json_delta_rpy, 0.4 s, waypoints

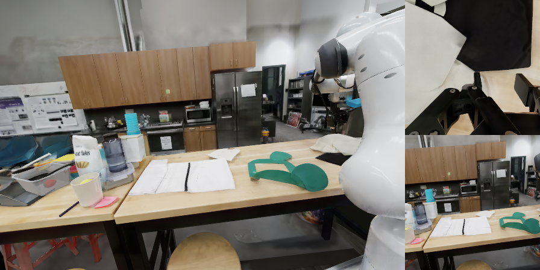R 462 -505 164, 2 -7 -100, -3 100 -7, 46. Camera -107 413 411, 94 -24 -25, -27 -96 -9

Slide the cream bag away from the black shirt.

{"arm": {"position": {"x": 23.1, "y": -66.1, "z": -9.3}, "rotation": {"roll": -0.3, "pitch": 1.1, "yaw": -7.5}}}
